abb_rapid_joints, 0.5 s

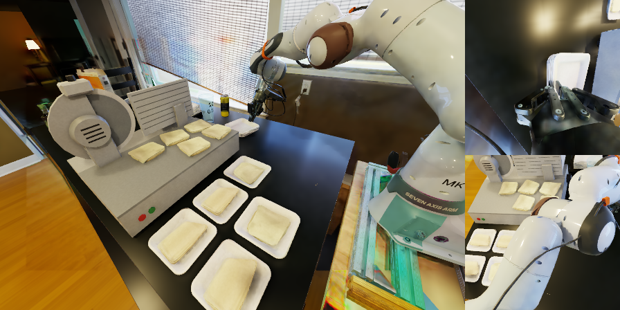R joints -24 62 -15 -61 41 106 -36, 669 -298 49, 10 46 -88, 21 86 47, 13. Camera 198 494 473, 50 -63 -59, -80 -60 -4
MoveAbsJ [-23.6,61.8,-14.8,-61.2,41.2,106.2,-35.7], vmax, fine, tool0;
g_MoveTo 12.6;

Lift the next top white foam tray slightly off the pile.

MoveAbsJ [-23.5,61.4,-14.8,-62.0,41.4,107.0,-35.8], vmax, fine, tool0;
